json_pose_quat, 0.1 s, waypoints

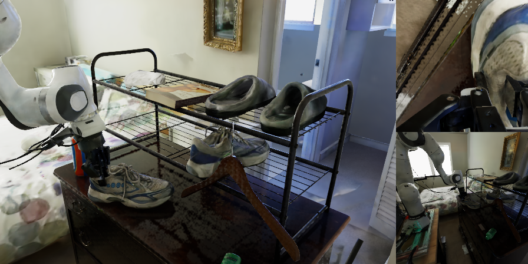R 459 156 82, 12 -13 -98, 78 63 1, 21. Camera 112 -642 576, 63 68 -38, 73 -68 0
{"arm": {"position": [0.459, 0.156, 0.082], "rotation": [0.081, 0.431, 0.898, -0.032], "gripper": 0.021}}

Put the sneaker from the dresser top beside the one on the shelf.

{"arm": {"position": [0.457, 0.155, 0.083], "rotation": [0.078, 0.440, 0.894, -0.037], "gripper": 0.040}}
